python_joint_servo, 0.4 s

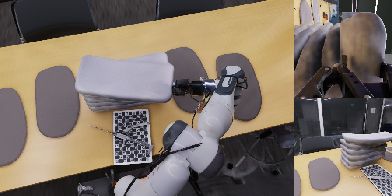R joints -52 33 9 -94 59 61 -44, 503 -158 286, 6 100 0, 1 0 100, 49. Camera -5 -5 1299, 42 -5 -91, -7 -100 2
arm.servo_j([-0.911, 0.577, 0.160, -1.643, 1.038, 1.069, -0.762])
arm.gripper.move(0.049)

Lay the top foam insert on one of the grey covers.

arm.servo_j([-0.913, 0.546, 0.159, -1.688, 1.055, 1.095, -0.772])
arm.gripper.move(0.009)
